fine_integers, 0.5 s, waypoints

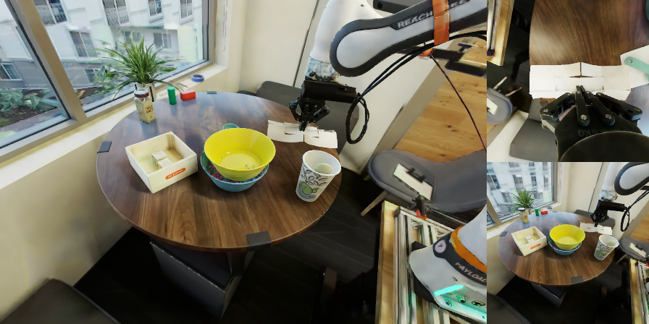R 518 -108 64, 0 0 -100, 89 45 0, 4. Camera 416 512 413, 33 -67 -66, -85 -51 10
51755,-10786,6399,-16440,-26761,15,440

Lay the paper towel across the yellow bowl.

59732,-4922,20056,-16608,-26638,84,22
